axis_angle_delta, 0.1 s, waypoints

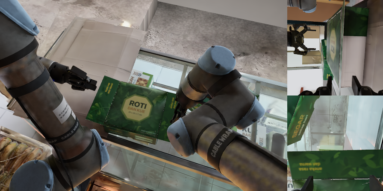R 369 7 123, -1 21 -98, -100 -5 0, 88. L 393 343 94, 6 -97 -23, -4 23 -97, 35. Camera 5 -2 811, 49 17 -86, 32 -95 0

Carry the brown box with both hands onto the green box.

right position: 0.1 0.0 -0.5; rotation: -0.96 0.03 -0.28 0.6
left position: -0.7 0.1 1.0; rotation: 0.44 0.63 0.64 17.2; gripper: 6.7
